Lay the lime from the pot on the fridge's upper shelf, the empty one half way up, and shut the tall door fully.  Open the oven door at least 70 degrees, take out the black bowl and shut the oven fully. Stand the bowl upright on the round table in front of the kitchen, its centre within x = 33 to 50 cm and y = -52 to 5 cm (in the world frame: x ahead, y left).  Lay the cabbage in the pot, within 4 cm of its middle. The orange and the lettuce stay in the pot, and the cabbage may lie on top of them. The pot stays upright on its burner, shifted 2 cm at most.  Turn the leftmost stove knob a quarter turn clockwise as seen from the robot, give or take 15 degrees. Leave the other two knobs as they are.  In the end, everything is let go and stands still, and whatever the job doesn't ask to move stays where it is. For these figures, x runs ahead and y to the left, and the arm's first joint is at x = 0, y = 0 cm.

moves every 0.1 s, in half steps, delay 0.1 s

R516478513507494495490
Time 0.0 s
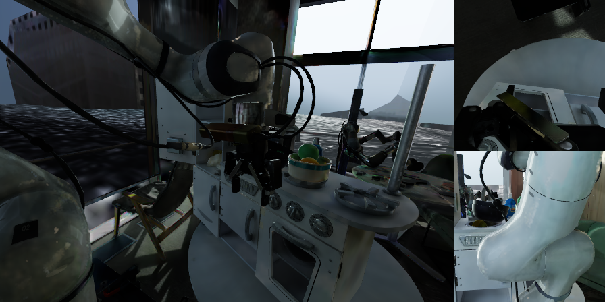C514 R515557348503600492434508575089e416471286

R532454526514490491490
R559416547526480485491
R577384564538474480500
R595366578546468477500
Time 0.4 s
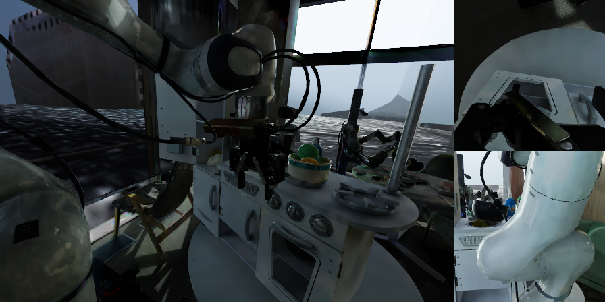C514 R520551352508600499431507572079e416471286

R603360582550466474500
R617370587550464474500
R627384590548464473500
R641404593545464474500
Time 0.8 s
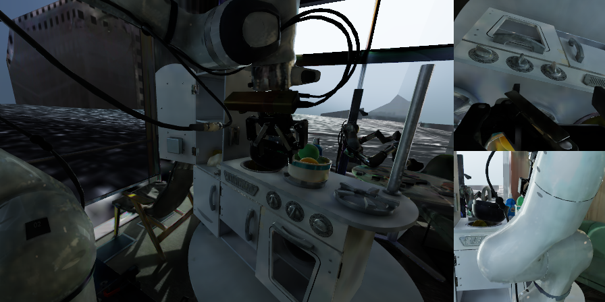C514 R536530365521593529419499559079e422471283

R652420597544464473500
R644438588536468476500
R630448578530474478500
R592462553517482484500
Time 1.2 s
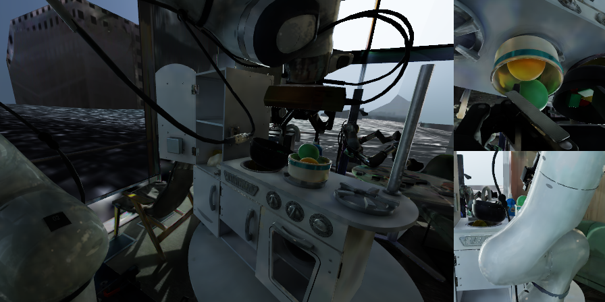C514 R553521375524583550412497547079e432469285

R557472533508490489500
R534478518504494493500
R519480510504496493500
R517484507503498495500
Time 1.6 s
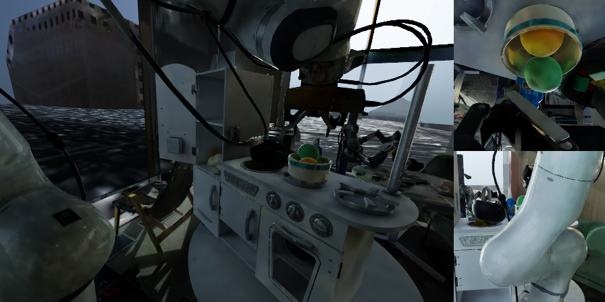C514 R560519380524580555409499542079e438468290

R515486506503498495500
R513490505
R509494505
R505498503
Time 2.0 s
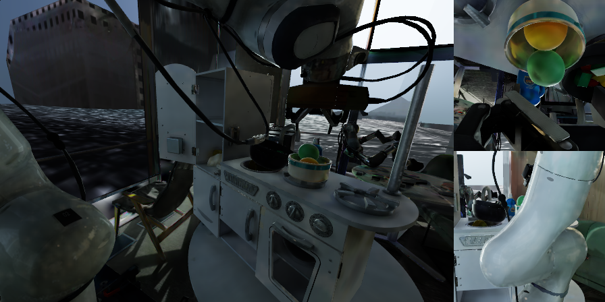C514 R561517380525579556409500542079e438468290

hold
hold
hold
hold
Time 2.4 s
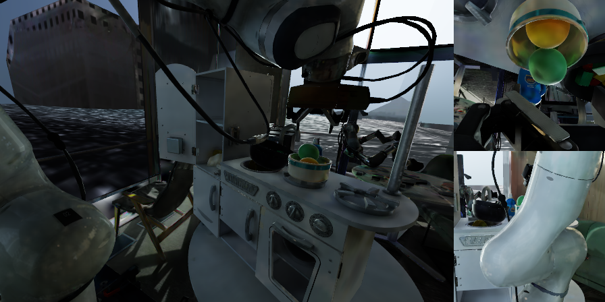C514 R562517381526579556409500541079e439468291

hold
R508524520496490503500
R516548538491478504500
R525574559486468506500
R531594569481464506500
R531590566484472505500
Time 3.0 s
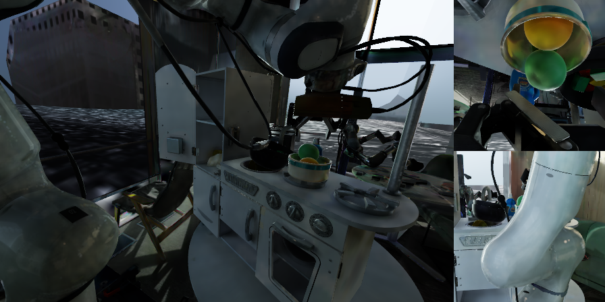C514 R564525387518580557404500530079e444468298

R528584558486482504500
R519564542489490503500
R509546525494494503500
R504522509495498504500
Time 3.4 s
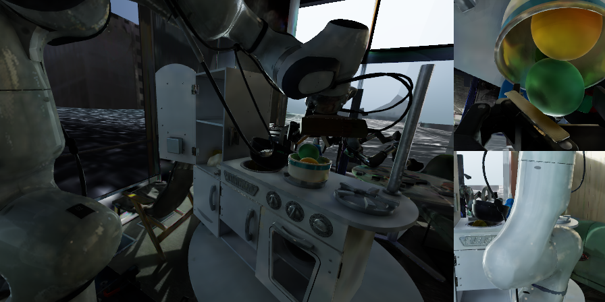C514 R567536396514583554403501523079e450468311

R500506500
R498498495
R494498494
R494500494500498504460
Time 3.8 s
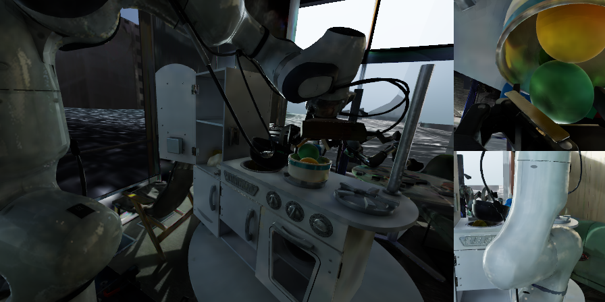C514 R569538397514584553403502523079e451468314

R491502495500498504460
R490502497500498504460
R492502498501498503460
R495500497501498503460
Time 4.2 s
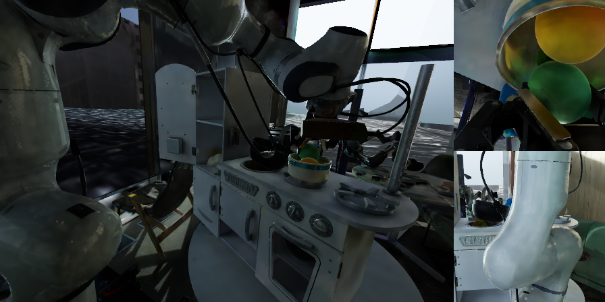C514 R568538396513584553403501522061e451468314

R496500498499500502460
R496502498500500500460
hold
hold
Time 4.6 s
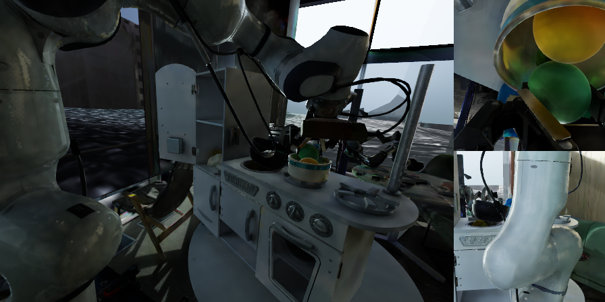C514 R568538396512584553402500522061e451468314

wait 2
R496478495
R491454491
R484414487
R478378482
R480396482
R486430484
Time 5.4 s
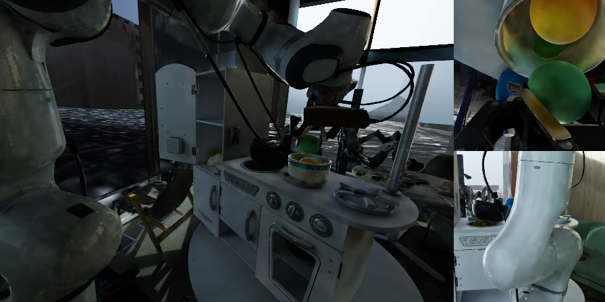C514 R566528396512583554402501521061e450467311

R493470487
R498496492494504503490
R498504495494504503490
R501502498495504502490
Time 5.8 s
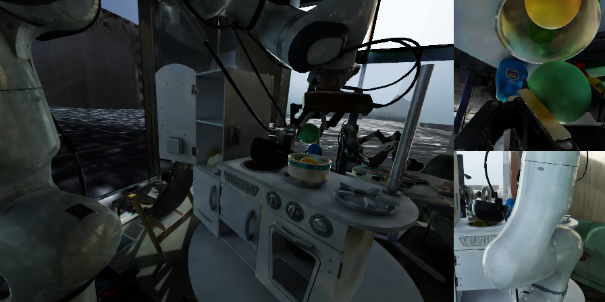C514 R565522394511583555402500521061e448467307

R504498497
R505498498
R505498498
R504498500
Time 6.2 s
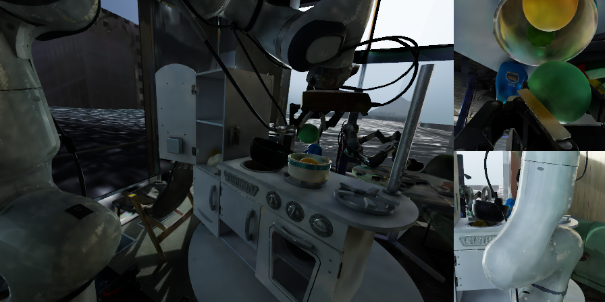C514 R564522394512584553402500522061e448467307

hold
hold
hold
hold
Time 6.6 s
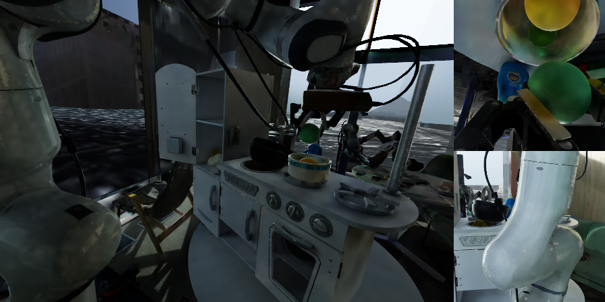C514 R565522394512584553403500522061e448467308

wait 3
R470492505503502499490
R441482509506502497490
R390468519510504494490
R350456522518506492490
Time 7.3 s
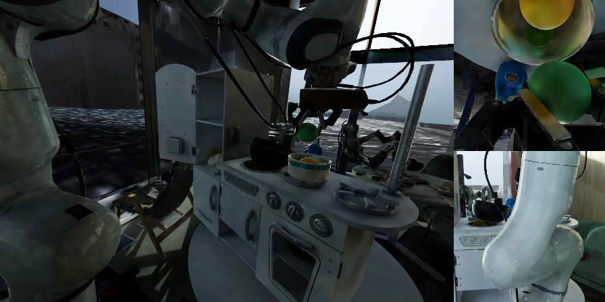C514 R561520396513585551403501524061e446467303

R319450526522506489490
R302448524524506488490
R297454528525508486490
R302462535525508486490
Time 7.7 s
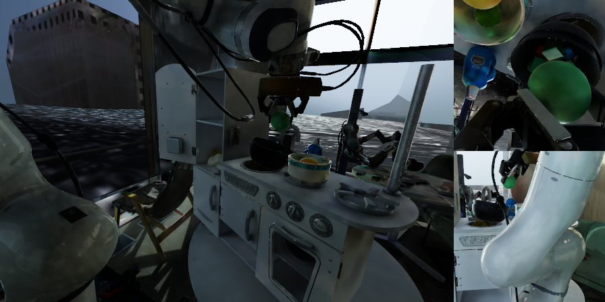C514 R536511402518580557404502528061e435469289

R312474552524508485490
R323482564524510485490
R337490581522510484490
R350496590522512484490
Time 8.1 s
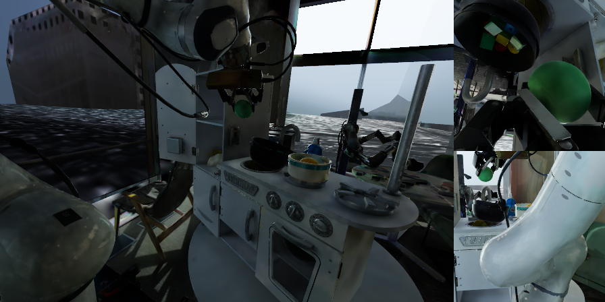C514 R512505412523574563405504531061e424472279

R366500603521512486490
R377502611521512486490
R390502622519512485490
R400502633518512487490
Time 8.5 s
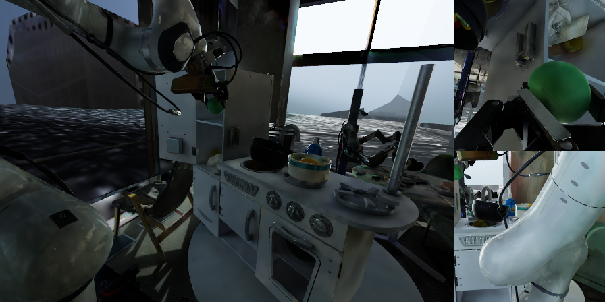C514 R489503429530567568407506536061e417472282

R434508650517510489490
R463508668516508491490
R520512679513506493490
R562514685511502497490
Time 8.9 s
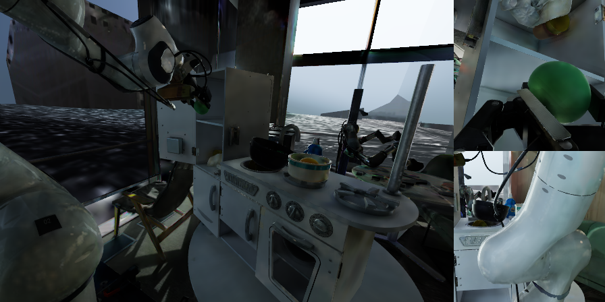C514 R475506449538561570409509541061e414469295

R588516671510500498490
R592514660509498500490
R570516628508496502490
R543516602510494503490
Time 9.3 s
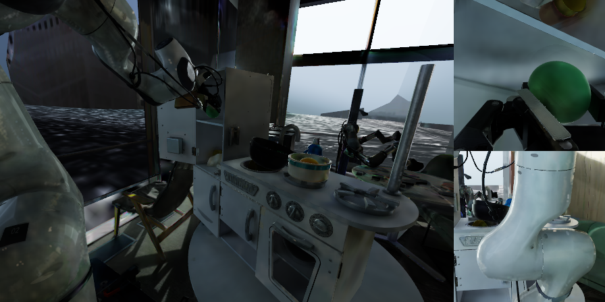C514 R489511473541560569411511544061e427467318

R518512573508494502490
R501510553509494500490
R489500533507494499490
R484496521507494499490
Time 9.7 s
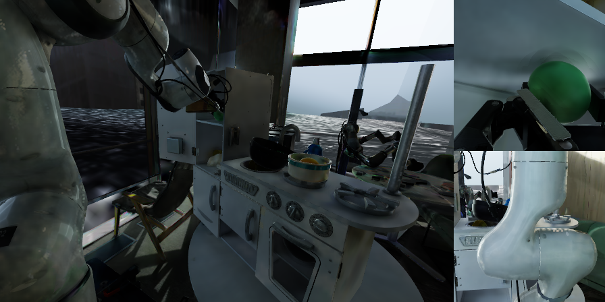C514 R494514480540560570411509544061e437467326

R484496514505494498490
R484496512504494497490
R485496510504494497521
R485496510504494497521
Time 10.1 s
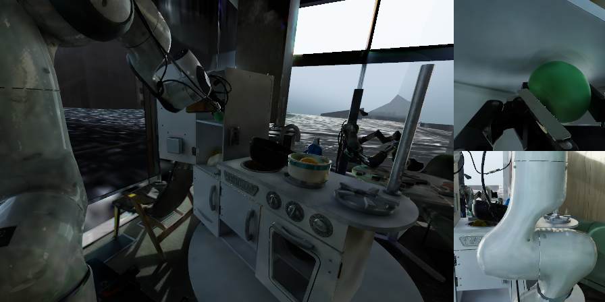C514 R493514482540559570411508544061e438468327

R487496507504494497521
R493498505504496497515
R497500501501498498506
hold
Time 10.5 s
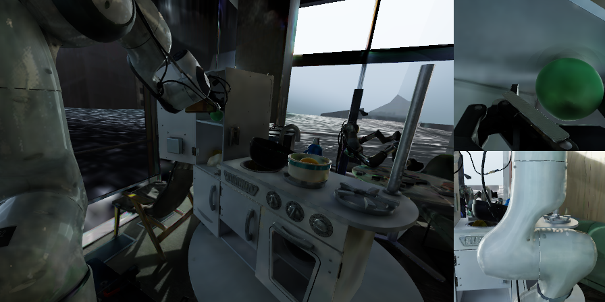C514 R492513483539558572410508542083e438468327

R499502497
hold
hold
hold
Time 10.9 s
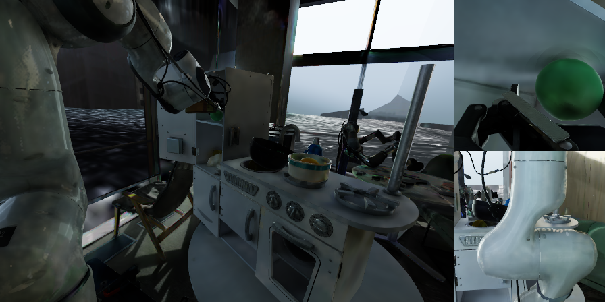C514 R492514483539558572410508542083e437468326

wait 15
R486488472
R471478448
R445458407
R426442375
R402420364501496498460
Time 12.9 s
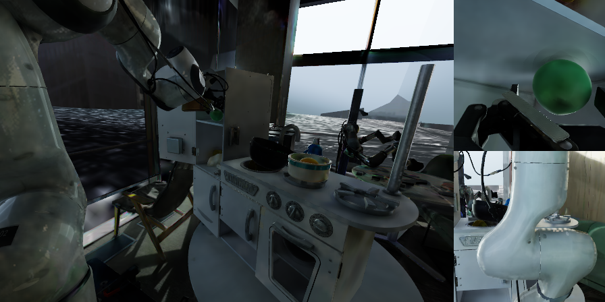C514 R487510476538558572409507542083e429467319

R388408361501494498460
R375394395499490502460
R369388428498484504460
R365382464497480505460
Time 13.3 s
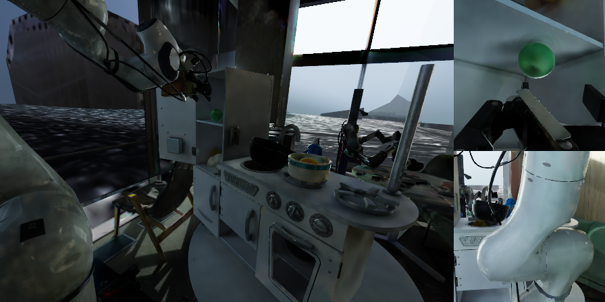C514 R472495461537555575409507540057e416468304

R369380491496476507460
R376370520498472508460
R382364544497470510466
R401362579497468510475
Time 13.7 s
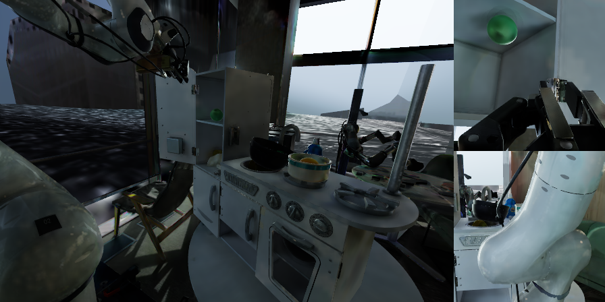C514 R452476457531554579406506533021e412469295

R417364610497466510484
R444376647496466512493
R466388674496466512500
R485406673496470512500
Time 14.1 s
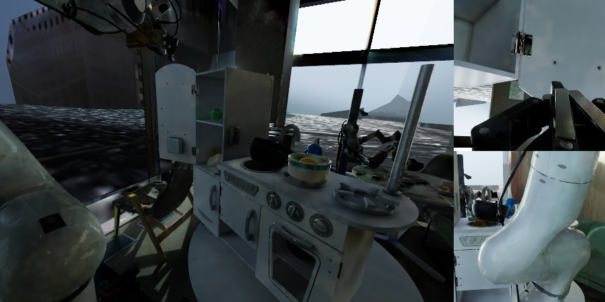C514 R440456466521553583402504522000e418467304

R499418663497474510500
R507446619496480507500
R506466578496486507500
R501484546495490504500
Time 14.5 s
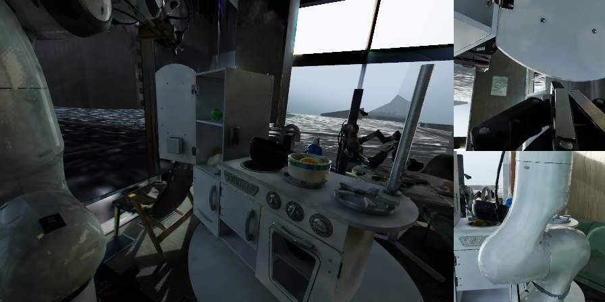C514 R440445486511553584401501513000e431467324

R493492526495490502500
R489496517495492502500
R490500515496492500500
R494498515497494501500
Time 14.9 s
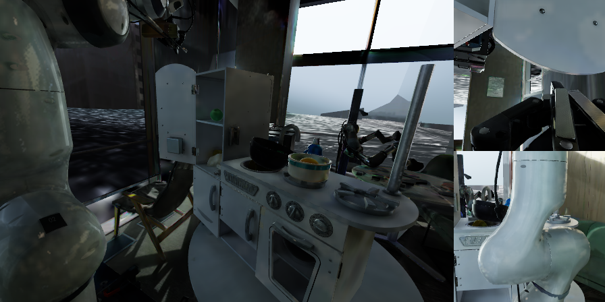C514 R439444487509554584401500511000e433468329

R501496512
R503492506
R504492502
R501494498
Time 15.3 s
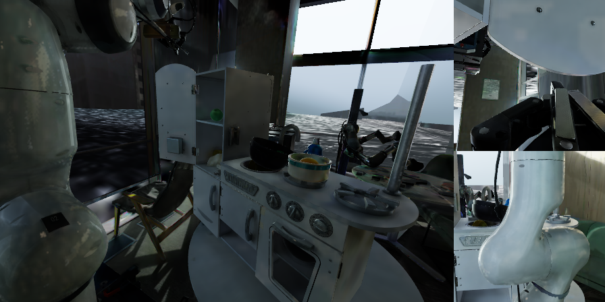C514 R439444489507555583400499509000e435469331

R500498496
R498500495
R500502496
R502502496
R502502496
R502502496
R502502496
R502502496
R502502496
R506508523
R509514550
